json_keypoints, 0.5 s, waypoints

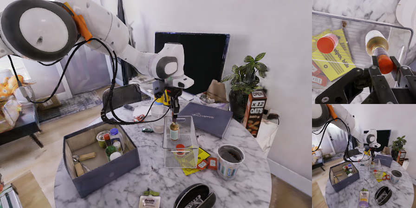R 732 -58 170, -1 0 -100, 72 69 -1, 24. Camera 179 -436 601, 65 59 -48, 64 -76 -7
{"arm": {"points": [733.0, -57.9, 290.0, 715.9, -73.5, 170.2, 747.9, -43.0, 169.8]}}

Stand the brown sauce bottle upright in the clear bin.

{"arm": {"points": [732.1, -57.4, 285.0, 705.6, -83.7, 165.0, 759.3, -31.9, 165.0]}}
